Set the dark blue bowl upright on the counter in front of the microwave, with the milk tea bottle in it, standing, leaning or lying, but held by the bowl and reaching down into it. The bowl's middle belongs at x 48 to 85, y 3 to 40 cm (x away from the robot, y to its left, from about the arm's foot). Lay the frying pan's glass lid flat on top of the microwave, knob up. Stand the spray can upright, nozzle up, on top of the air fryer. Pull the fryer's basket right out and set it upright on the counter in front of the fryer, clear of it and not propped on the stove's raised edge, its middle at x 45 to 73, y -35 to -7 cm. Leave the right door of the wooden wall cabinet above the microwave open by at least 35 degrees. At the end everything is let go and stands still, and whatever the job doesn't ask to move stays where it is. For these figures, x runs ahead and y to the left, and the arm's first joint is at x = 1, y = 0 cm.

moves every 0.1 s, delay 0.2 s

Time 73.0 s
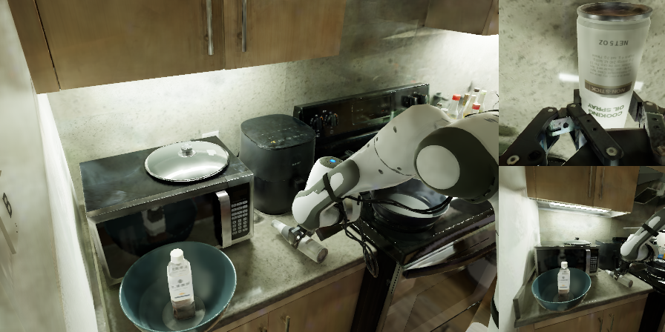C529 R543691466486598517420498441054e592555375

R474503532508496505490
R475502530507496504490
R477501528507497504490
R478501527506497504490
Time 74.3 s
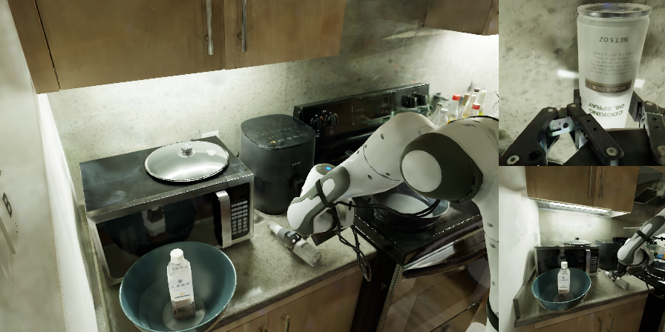C529 R540696470484597520421499439054e589560379

R491501512
R496501507
R499501503
R500501500
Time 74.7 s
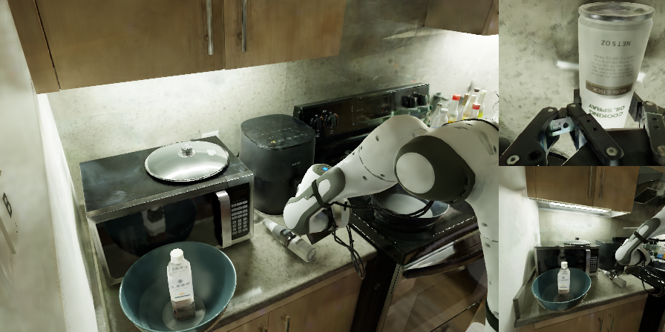C529 R536696474482596523422500438054e588562381

hold
hold
hold
R501500499500500500524
R501500499500500500524
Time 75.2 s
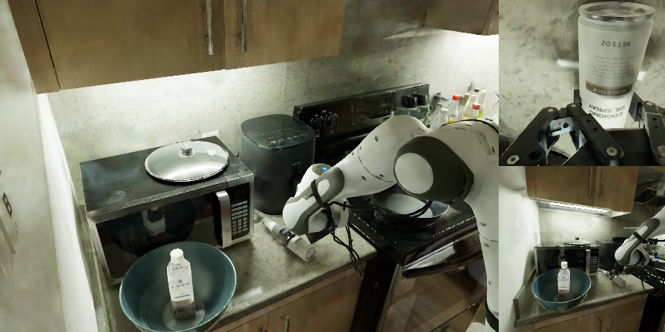C529 R536696475481595523422500438054e588562382

R501500499500500500524
R500497500500500500517
R500490501496500497508
R500487501492500494500
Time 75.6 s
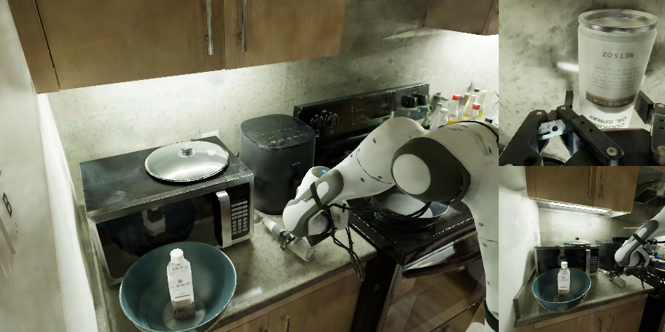C529 R536699474482596522422500437074e588563383

R503487498485499488500
R505488498480499483500
R505491499478500480500
R505495501479501479500
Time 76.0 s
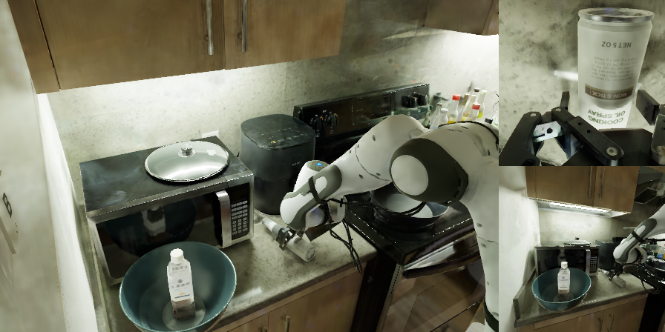C529 R536698473486598512423497436078e587564383

R506499503482502480500
R507501504485502481500
R507500505489503484500
R507498506492503486500
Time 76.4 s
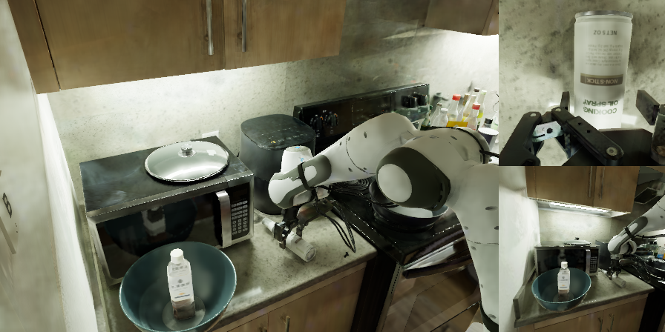C529 R536696471501599490425494434078e583570386

R506496506496503488500
R507494505498502490500
R507492503500502491500
R508491502501503492500
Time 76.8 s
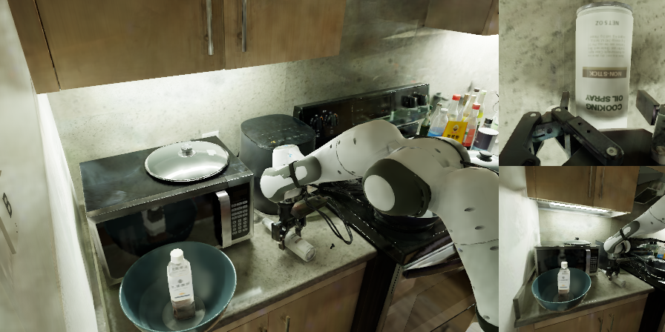C529 R536698472509598481424494435078e580577391

R508490501501503493500
R509490500501503493500
R506491500501502494500
R504494499501502496500
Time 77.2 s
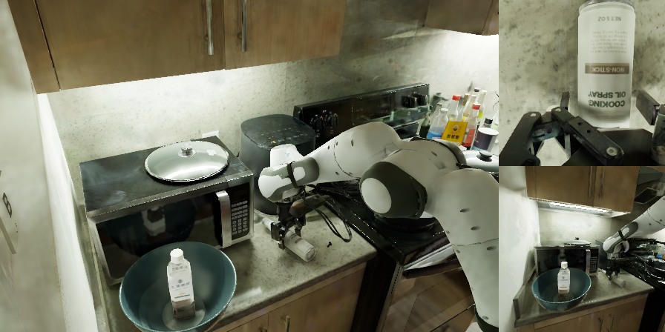C529 R537698473511597480424496435078e579578391

R502497499
R502499499
R502499499
R502499499
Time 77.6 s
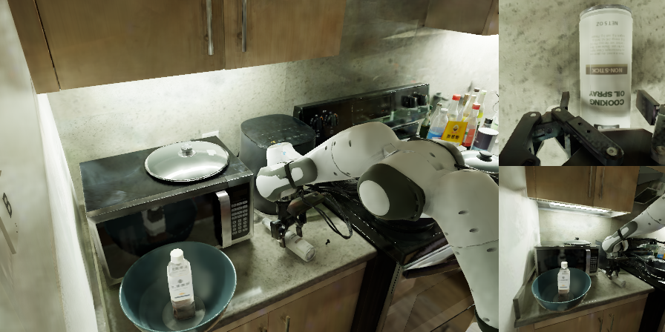C529 R538696473515597481423500437078e578578390

hold
R500499498
R500499498
R500499498
R500499498
R500499498
R500500498
R500500498
R500500498
R500500498
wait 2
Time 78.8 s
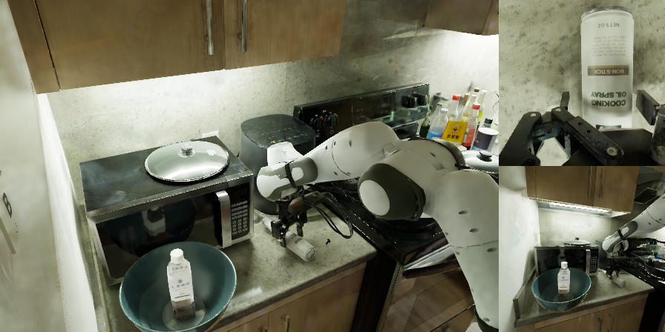C529 R538696473516597481422500437078e578578390

hold
hold
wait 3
R500501501500499500460
R500501501500499500460
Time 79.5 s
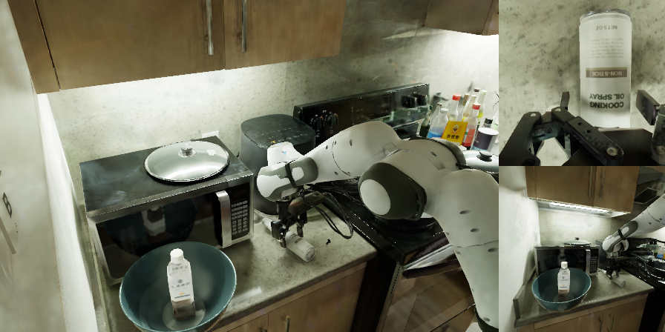C529 R538696472515597481422500437078e578578390

R500501501500499500460
R500501501500499500460
R500501501500499500460
R500501501500499500460
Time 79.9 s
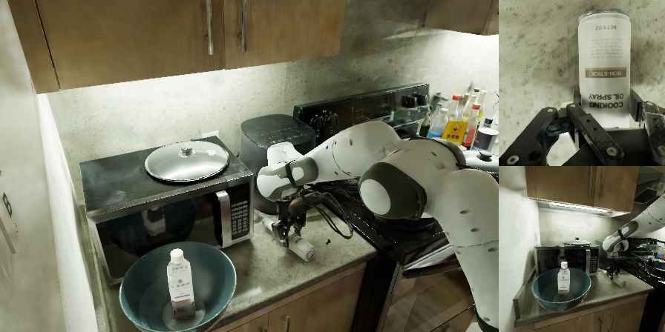C529 R538696472515597481422500437054e579578390

R500501501500500500460
hold
hold
hold
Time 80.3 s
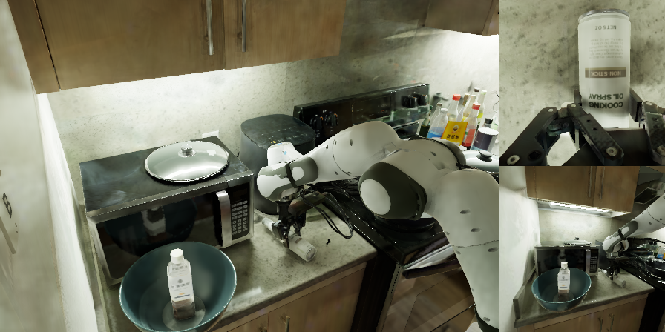C529 R538696472515597481423500437054e579577390

hold
R500487501503500502490
R501473501506501505490
R502449501511502508490
R503428499515503511490
R506413497518504514490
R510407495521505516490
R514408495523507517490
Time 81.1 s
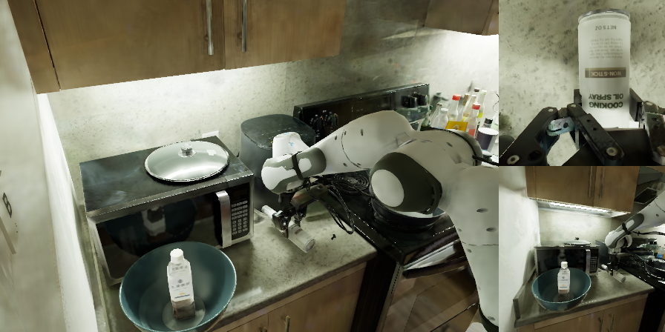C529 R537684476508599491422501437054e583569385

R516411496525508518490
R517413498527510519490
R517415499528511520490
R517415501528512520490
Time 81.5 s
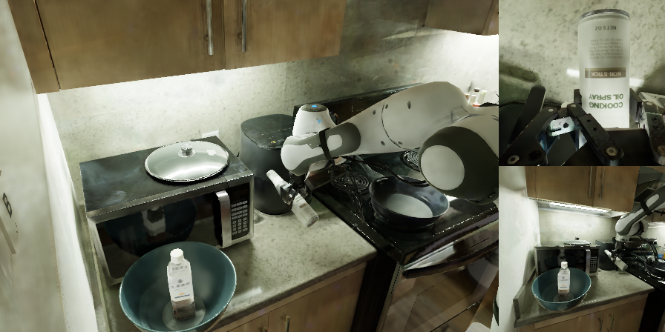C529 R539657479492598515420503440054e595552369

R517415503529512520490
R515417511529511520490
R514419518530510519490
R511425532529510518490
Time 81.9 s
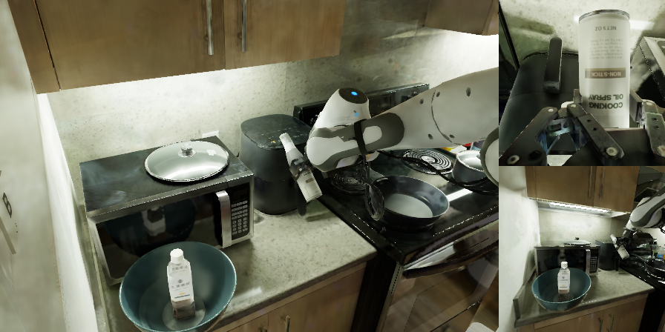C529 R542631484476586545414503449054e606543355

R508431544528509517490
R502442558526508516490
R498453565524507513490
R496468558518505509490
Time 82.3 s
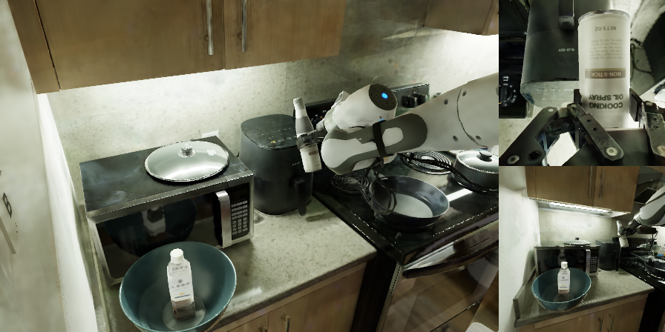C529 R545608493467563570410502456054e610541350

R489475568516503508490
R486477579517503509490
R481480591517502509490
R475486598516502509490
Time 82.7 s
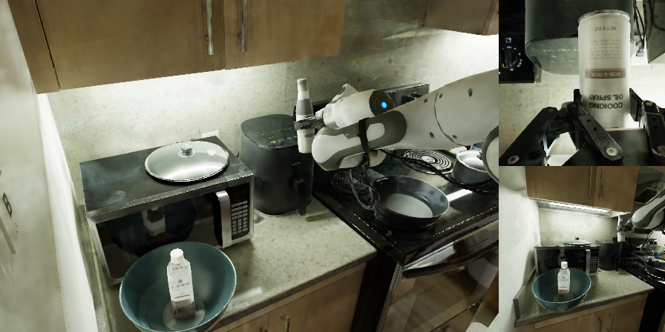C529 R544599506465546582408501460054e606545359

R468492600515501508490
R464494600515501508490
R465499594515501507490
R466503586515501506490
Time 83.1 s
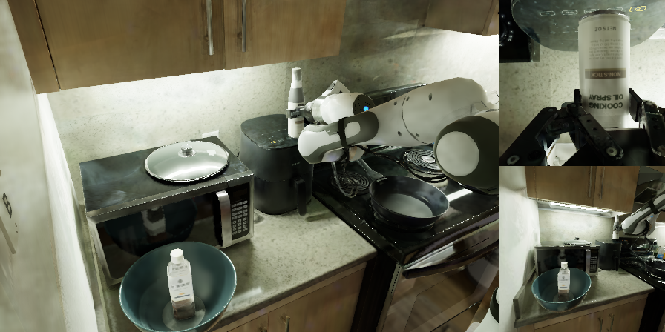C529 R538597529464533587408500462054e601555378

R473508562512500504490
R481510540510500502490
R487507523508500501490
R490504513506500501490
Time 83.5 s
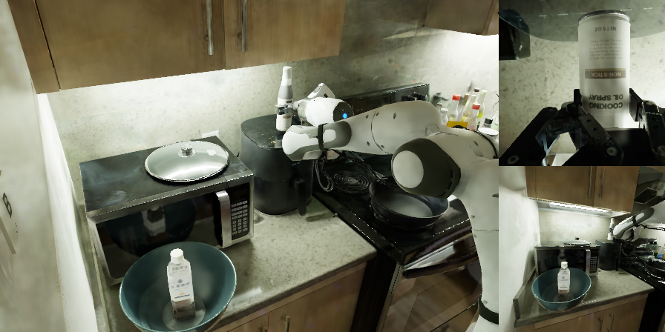C529 R531601549463524590407498462054e595573395

R491500507505500501490
R492500505504500500490
R492500504503500500490
R493500503
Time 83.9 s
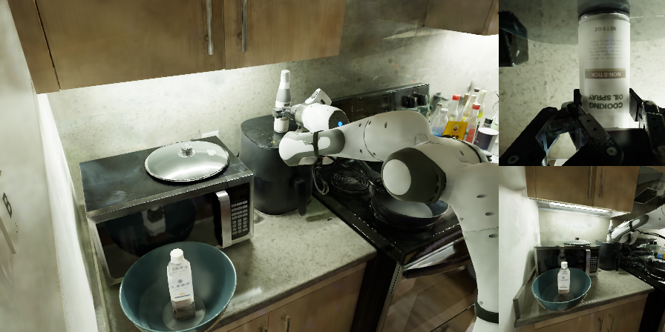C529 R530604553463521591407498463054e594579399

R493500503
R493500503
R493500503
R493500503
R494500503
R496500503
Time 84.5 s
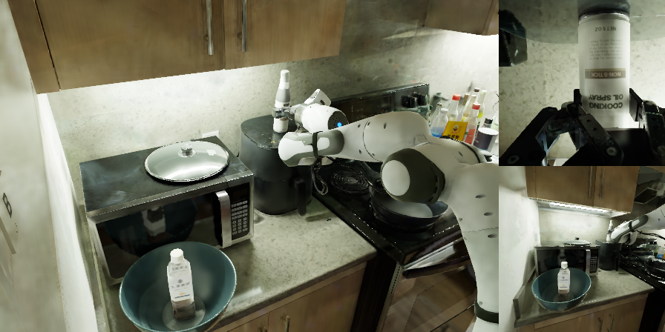C529 R530604553463520591407498462054e593580400

R499500502
hold
R502500501
R502500500
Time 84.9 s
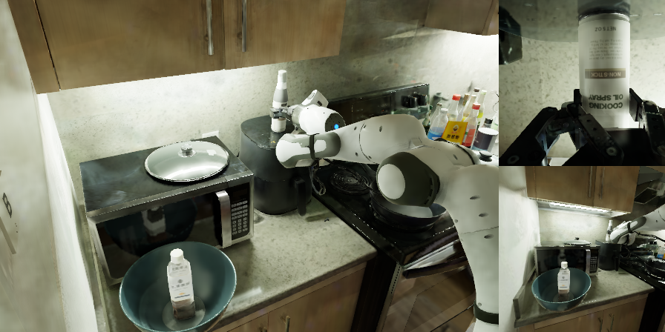C529 R528604554463518591407499462054e592582400

R502500500
hold
hold
hold
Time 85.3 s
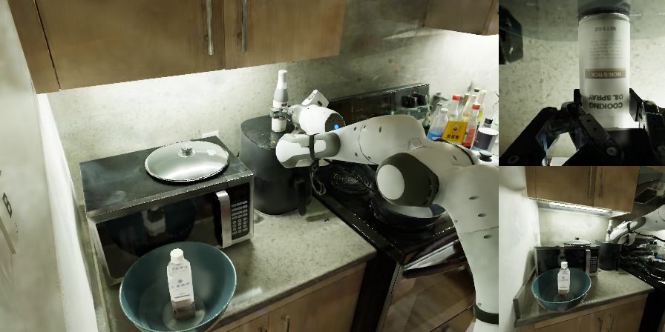C529 R528604554463518591407499462054e592582400

hold
R500500499500500500528
R500500499500500500528
R500500499500500500528
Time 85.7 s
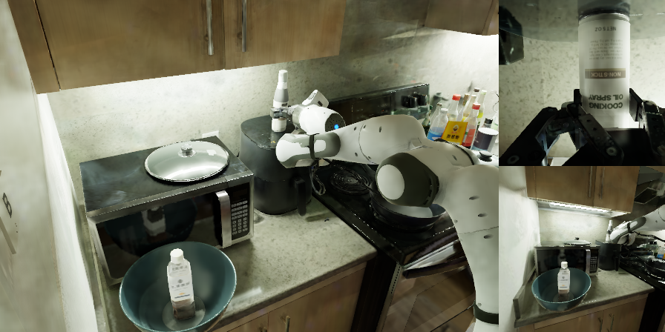C529 R528604554463518591407499463054e592582400

R500500498500500500520
R506498485496500498511
R511495472493500497500
R520494450487500494500
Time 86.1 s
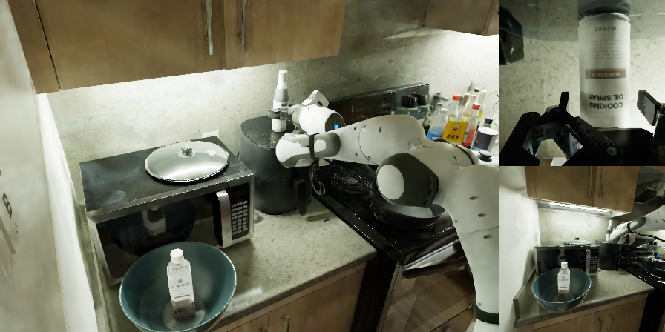C529 R529604554463518591407499463081e592581400

R528494430482499492500
R537503415476500490500
R545512404471500488500
R551529401468501487500
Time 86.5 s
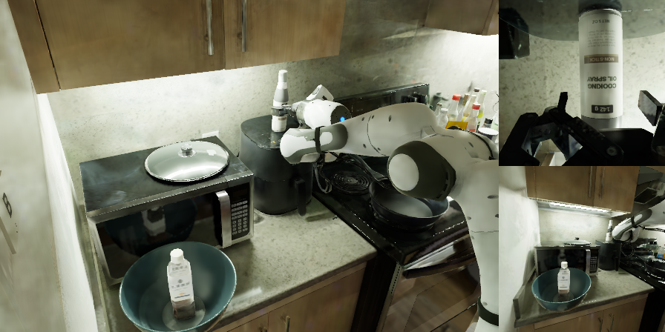C529 R532600546464525590407499463082e594570392

R553541400466501487500
R547560410465500487500
R540572421464499487500
R527583443466497487500
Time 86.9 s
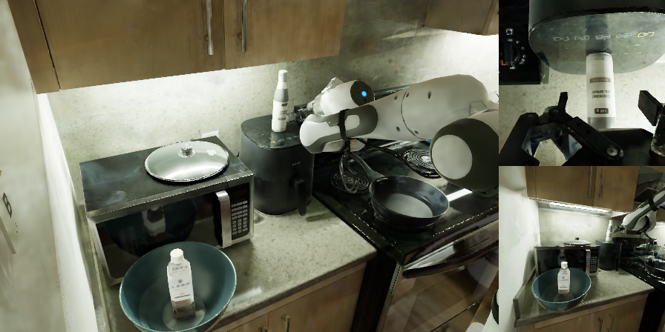C529 R545605525470554579407501463082e601552373

R516588463468495487500
R506585482473493487500
R500580497477492489500
R497567508481492491500
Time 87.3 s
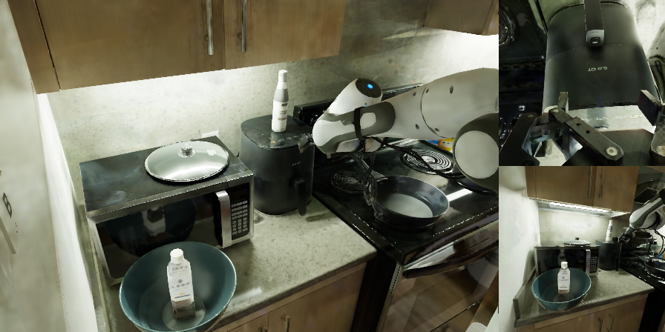C529 R553628508476580555408499461082e603548367

R497557514484493492500
R497542514488495494500
R497531512490496496500
R498518508493497497500
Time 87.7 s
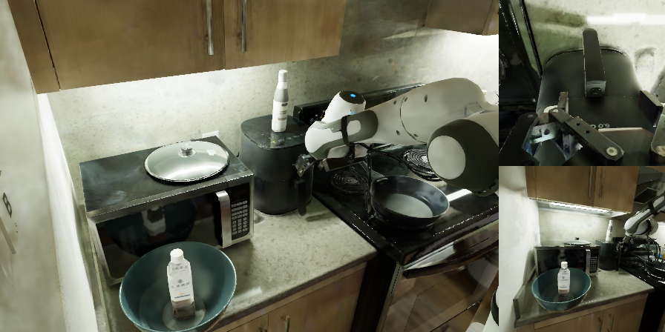C529 R553648508481591537411500455082e600554376

R499509506496498498500
R500504504497499499500
R501502501
R502502500
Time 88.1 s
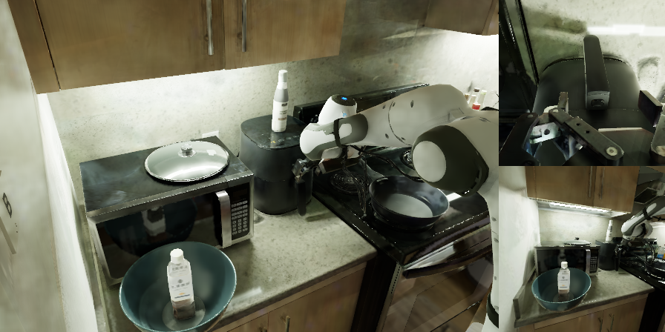C529 R552654510483593532412500453082e597558382

R502503500
R502503500
R502502501
R501502501
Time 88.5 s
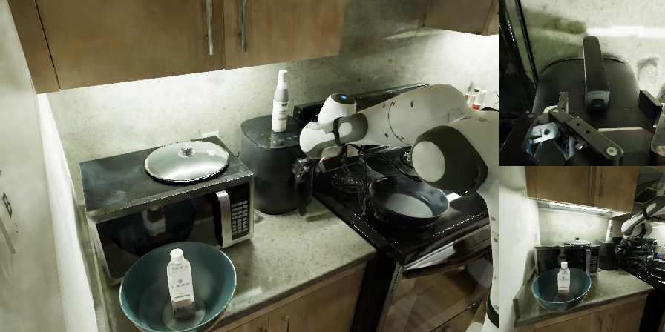C529 R552654510483594530412499452082e597559382

hold
hold
hold
hold
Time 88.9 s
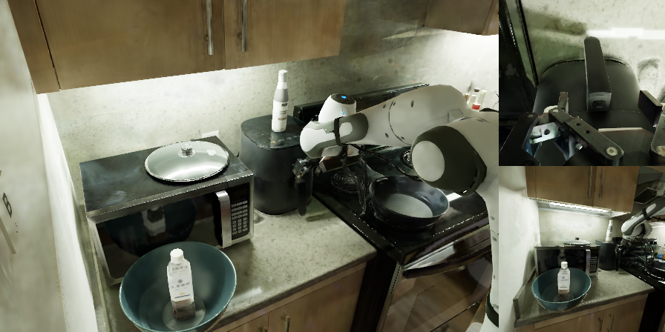C529 R552654510483594529412499452082e598559383

hold
hold
R496509504496500497478
R492518510492500494478
R488531517492501494482
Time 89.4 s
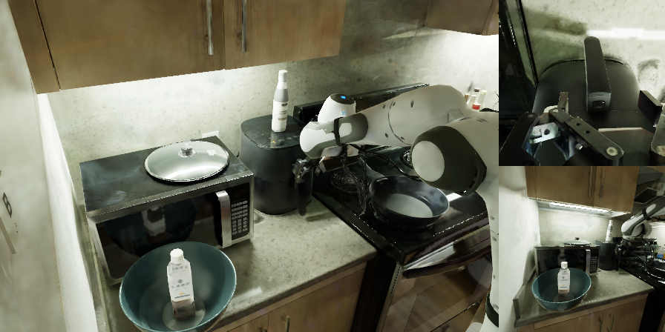C529 R552655510484594529413500451080e598560384

R484542523493502495492
R485544522496502496500
R486541520498502497500
R490526515
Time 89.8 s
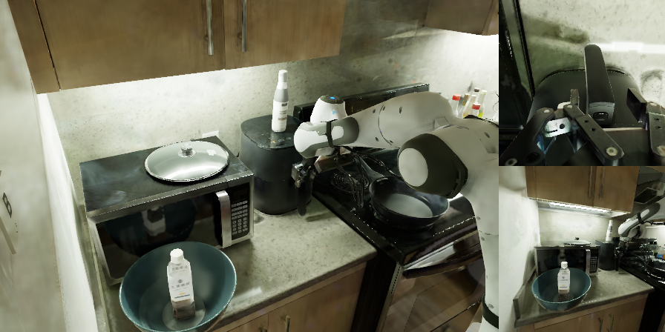C529 R550662512488597521413500450060e595566390

R492512510
R495501506
R496497503
R497497501
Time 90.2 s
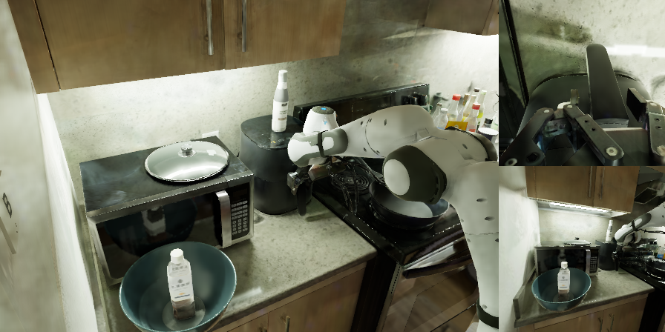C529 R548672516490598519413501451060e592574395

hold
R501502499
R502503499
R502503500
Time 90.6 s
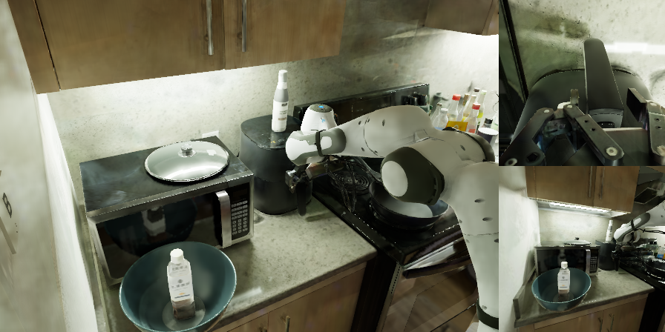C529 R547670517490598520412501452060e591575395

R502501500
hold
hold
hold
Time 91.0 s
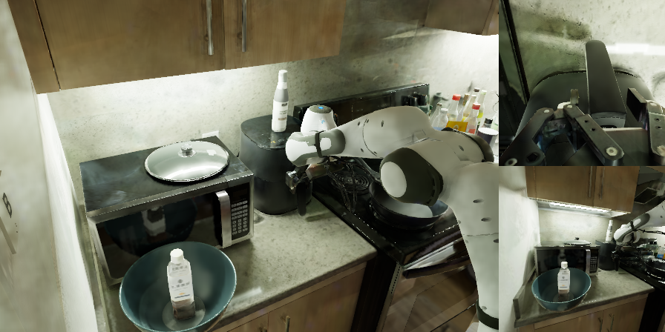C529 R547671517491598520412502452060e591575395

hold
R499499499501500501460
R499499499501500501460
R499499499501500501460
R499499499501500501460
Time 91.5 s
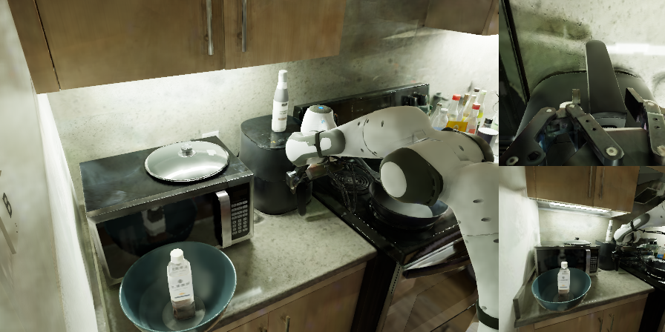C529 R547671517491598520412502452051e591575395

R499499499501500501463
R499499499501500501466
R499499499501500501466
R499499499500500501466
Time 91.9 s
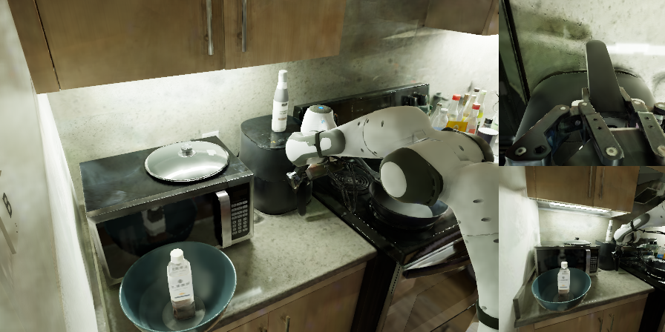C529 R548671517491598520412502452034e591575395

hold
hold
hold
hold
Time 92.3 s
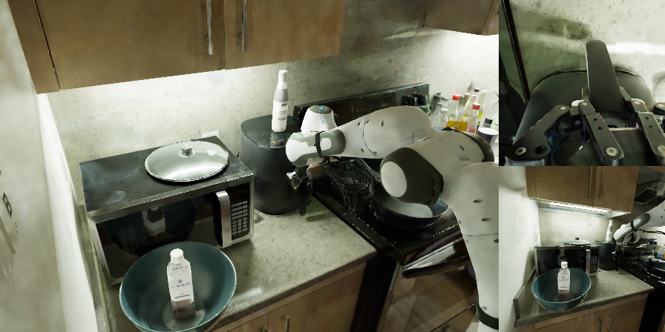C529 R547671517491598520412502452034e591575395

R503499493
R506499486
R512499476
R517499466
R524498455
R528498447
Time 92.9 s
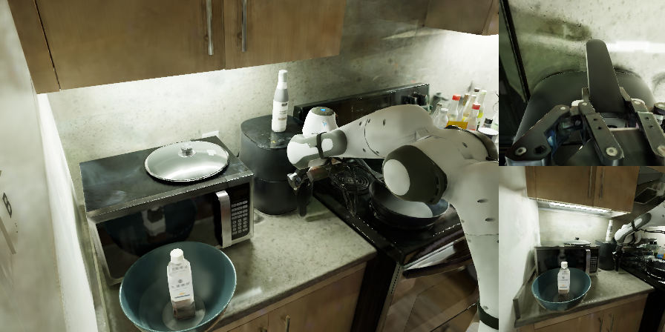C529 R548671515490597522412502453034e592572393

R533498440498498499490
R536497436498498499490
R538496434498498499490
R539496434498498499490
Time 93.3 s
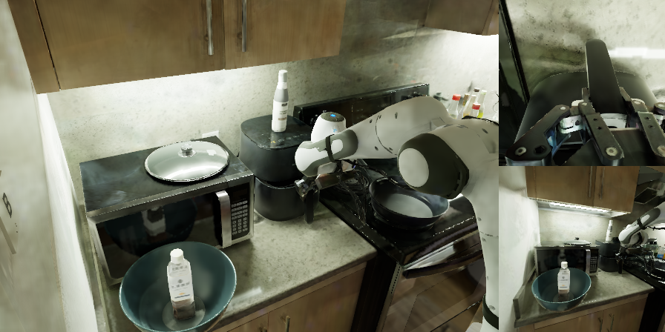C529 R554672504490597522412501453034e595563386

R539494435
R538493437
R534492440
R531491443
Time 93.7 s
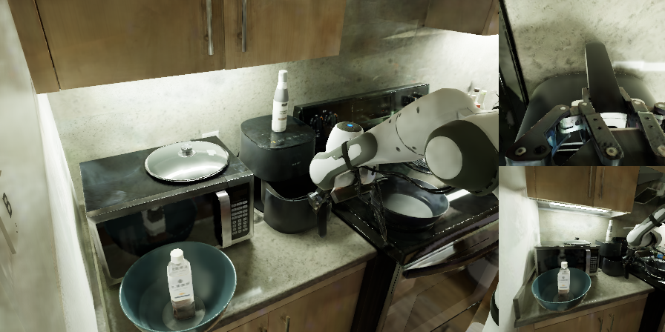C529 R563673486491597520412501453035e600553375

R525490447
R521490450
R517489457
R513491461502498500490
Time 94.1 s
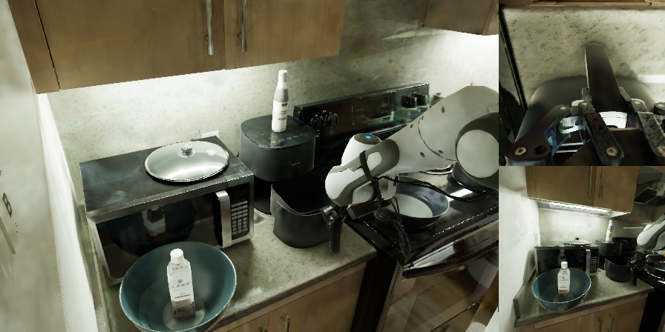C529 R571675469491598519411501454034e605547365

R510492468502497500490
R508494473
R506496479
R504496484
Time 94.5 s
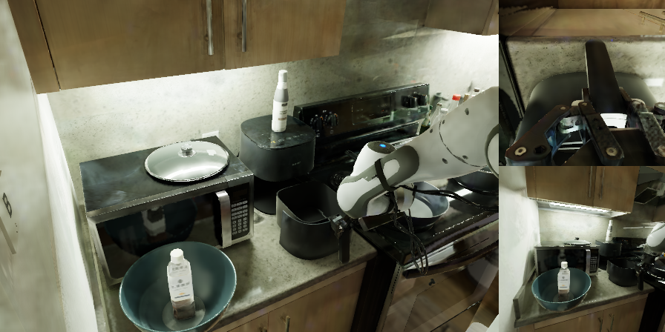C529 R574674459490597520411500454034e609543356

R502497491
R501497496
R501497499
R500497501
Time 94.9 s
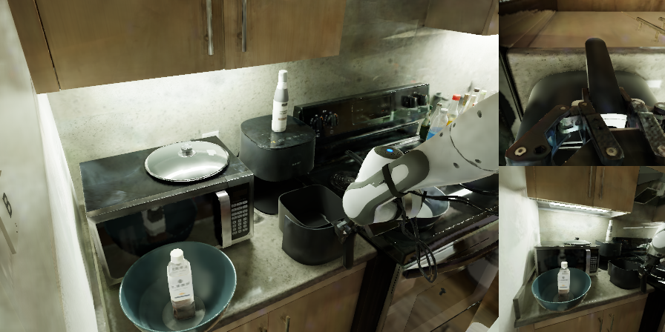C529 R576674453489597521411500454034e611542352

R500497502
R500497502
R500498501
R500498501
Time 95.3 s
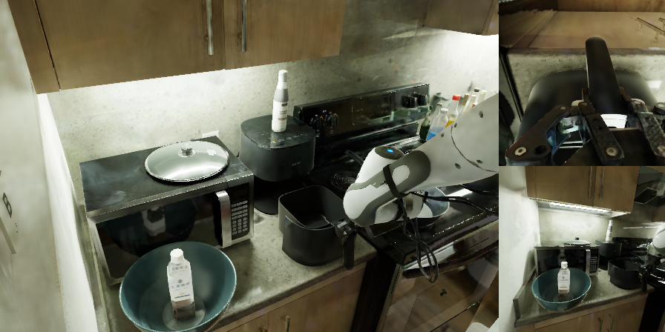C529 R576673453489597521412501453034e611542351

R500498501
R500498501
R500498501
R500498501
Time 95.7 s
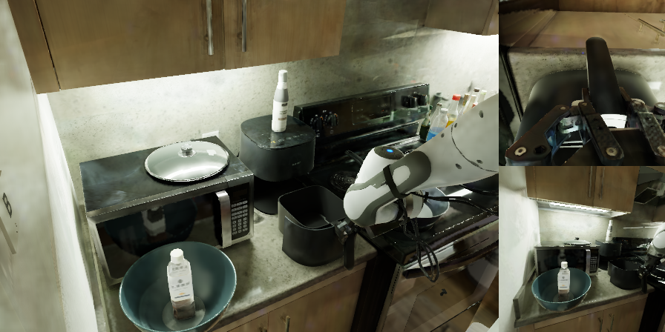C529 R576673453490597521412501452034e611542351

R500498502
R500498502
R500498502
R499498503
